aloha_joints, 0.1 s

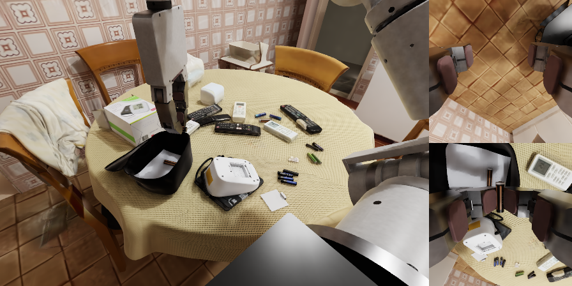R joints 41 84 132 42 -35 99 -19, 478 -242 126, 1 -2 -100, 62 -79 2, 17. L joints -149 -74 112 -107 -69 149 -22, 439 433 -68, -8 -3 -100, -67 -74 7, 102. Torso joints 24. Base. Head -38 39. Camera 44 -36 451, 62 -48 -63, -61 -79 0
[-2.592, -1.292, 1.962, -1.863, -1.206, 2.596, -0.381, 1.00, 0.723, 1.469, 2.305, 0.729, -0.609, 1.721, -0.323, 0.17, 0.024, 0.000, 0.000, 0.000, -0.657, 0.676]

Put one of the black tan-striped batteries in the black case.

[-2.592, -1.292, 1.962, -1.863, -1.206, 2.596, -0.381, 1.00, 0.722, 1.475, 2.306, 0.725, -0.604, 1.723, -0.306, 0.17, 0.024, 0.000, 0.000, -0.001, -0.655, 0.676]
